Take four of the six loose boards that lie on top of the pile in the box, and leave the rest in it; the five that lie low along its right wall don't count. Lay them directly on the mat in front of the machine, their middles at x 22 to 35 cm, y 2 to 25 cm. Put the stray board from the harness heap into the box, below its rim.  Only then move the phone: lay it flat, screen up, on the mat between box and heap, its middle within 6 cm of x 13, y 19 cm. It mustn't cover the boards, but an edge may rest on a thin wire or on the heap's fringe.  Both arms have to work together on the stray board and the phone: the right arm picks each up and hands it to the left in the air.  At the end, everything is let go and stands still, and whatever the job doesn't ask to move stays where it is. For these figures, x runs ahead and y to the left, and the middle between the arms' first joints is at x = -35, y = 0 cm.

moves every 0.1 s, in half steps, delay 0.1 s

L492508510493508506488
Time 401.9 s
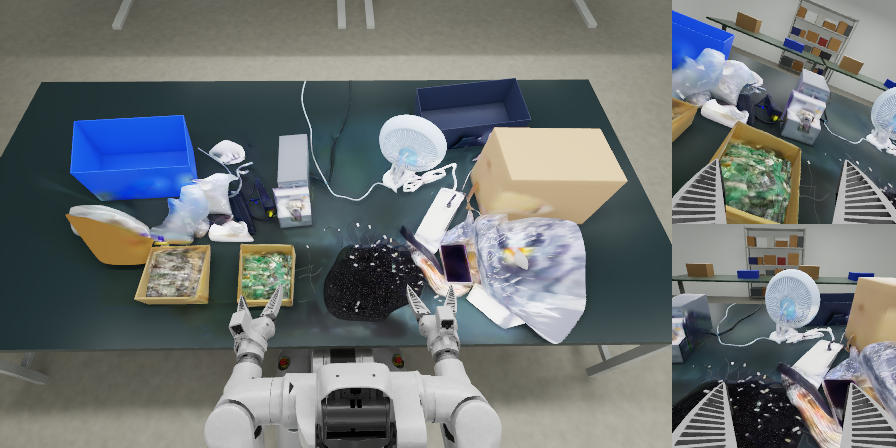C558 R573792373499535594600498502119e554752210 L444797371500538593593465514119e459754209

L487516522486514510488
L490514538485522512477e407600571
L487514545483526515483e381610598
L486514547482528519476
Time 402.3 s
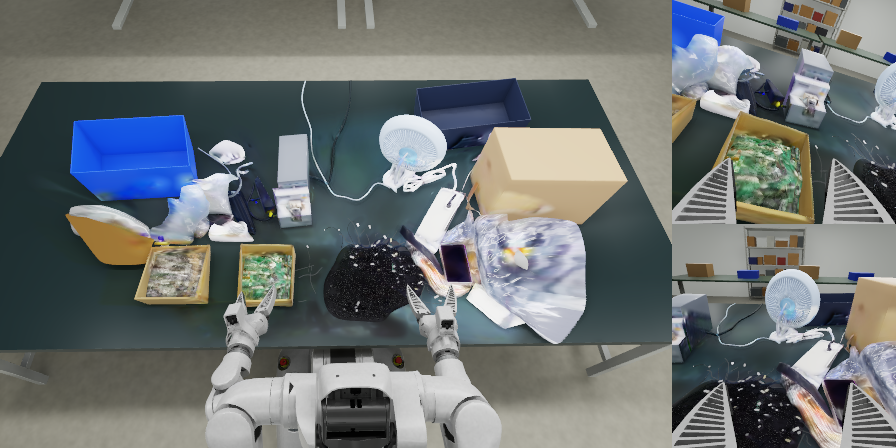C558 R573792373499535594600498502119e554752210 L440802374506548587596473508092e449766218

L484514548482528519484
L488508540487520514486
L490502532490514511494
L483512527487516514482e352450557
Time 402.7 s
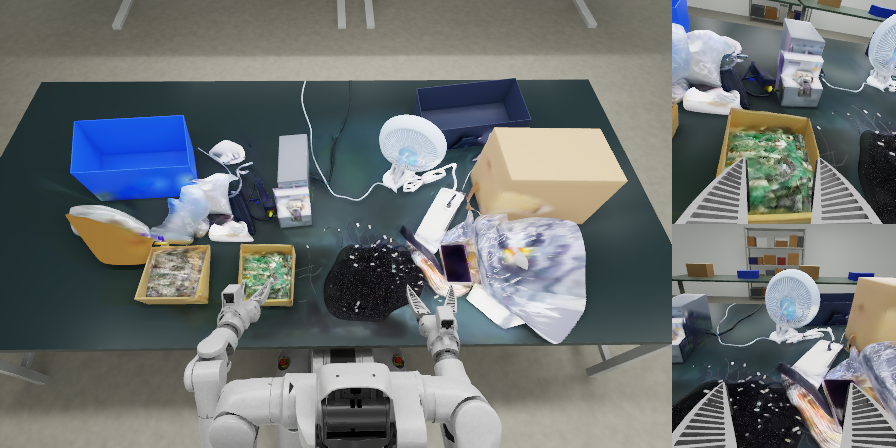C558 R573792373499535594600498502119e554752210 L438806381514559580598483495067e426778240

L471524531482520517485e334426578
L458532544476530525469e325394618
L452536552471534531476
L460528544471522524483
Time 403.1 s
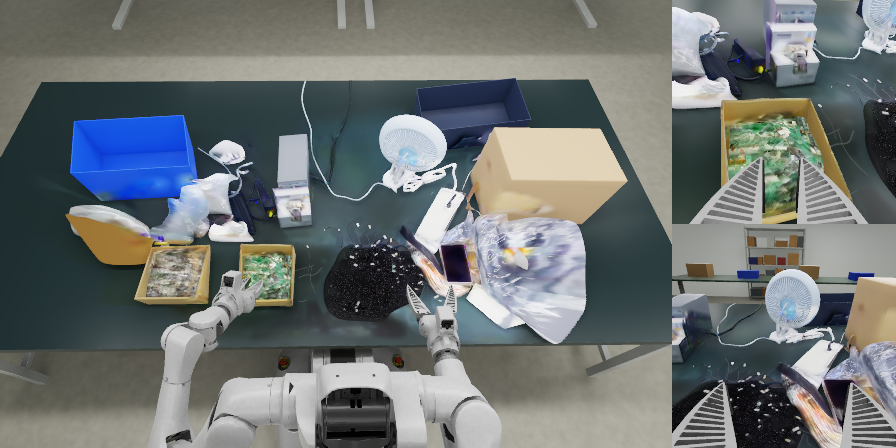C558 R573792373499535594600498502119e554752210 L435813387520572566597491479029e397764256

L462520535474508519494e431394622
L467518530473498514500e451386617
L467514532472488512500
L462506535476484511500
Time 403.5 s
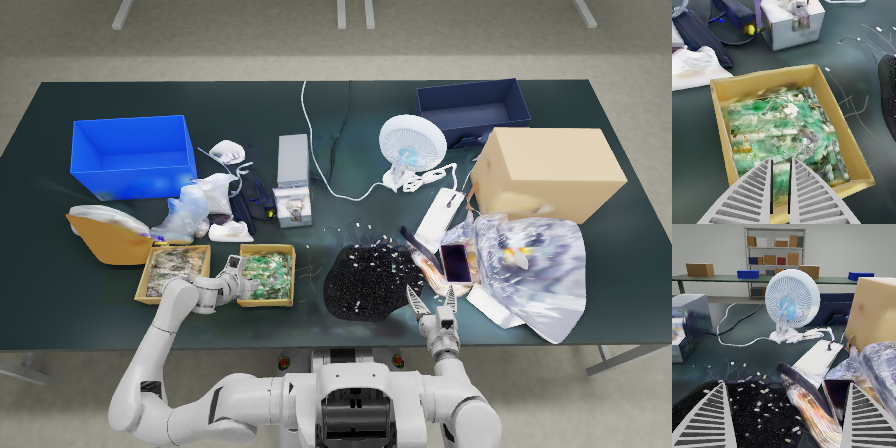C558 R573792373499535594600498502119e554752210 L432822389517588545597494475017e383743282

L460498542480486512500e496398602
L466494542480486510500e509442601
L468486550482484509500e519482601
L479482553485488506500
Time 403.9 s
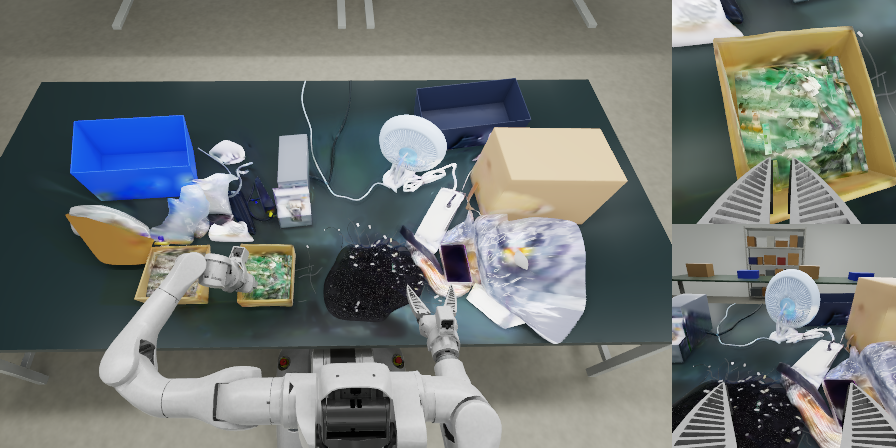C558 R573792373499535594600498502119e554752210 L427830389508596525599496485017e382728302

L493480552488492503500
L495492536486492504500e521444579
L490482548489488505500
L493478552490488503500
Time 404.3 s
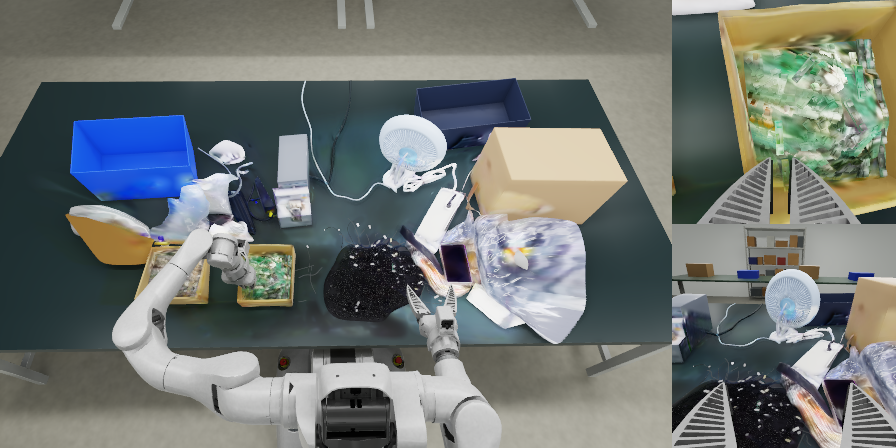C558 R573792373499535594600498502119e554752210 L425834390503600509600498491017e387723319

L494486545490490503500
L500488531496496501500
L504486522
L503494505
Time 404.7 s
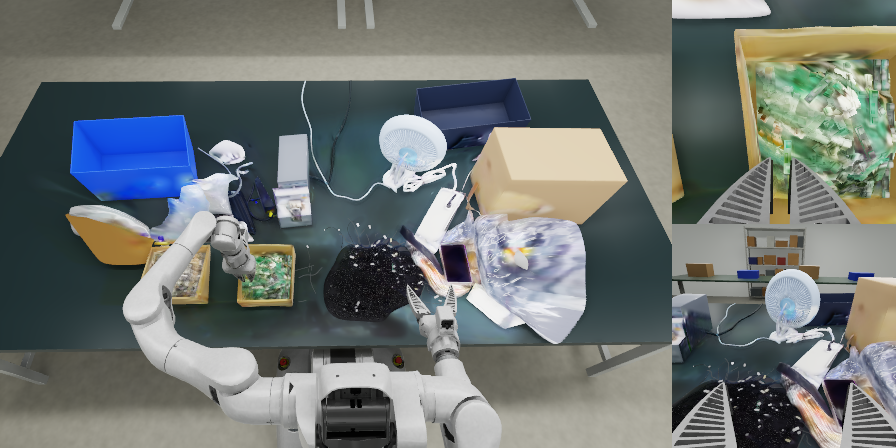C558 R573792373499535594600498502119e554752210 L424833396501600503600499497017e392718330

hold
hold
L507504502
L513510503
L509514502
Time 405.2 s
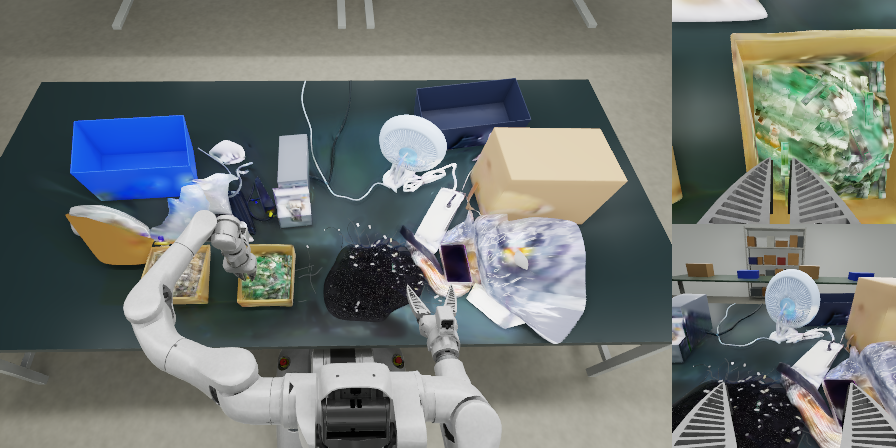C558 R573792373499535594600498502119e554752210 L425833397501600503600499496017e393717330

L502518501e507486511
L498518501e507480511
L498500517
L497502513
